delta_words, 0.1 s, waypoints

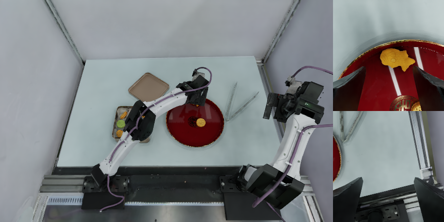R 427 738 397, 15 82 55, 96 0 -27, 85. L 115 917 608, 18 78 60, 96 0 -28, 77. Camera 967, -3 86 51, 100 3 0

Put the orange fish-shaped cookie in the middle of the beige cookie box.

R right 1 down 1 tipaway 0 L right 15 up 2 away 8 tipaway 3 ccw 2 tipright 1
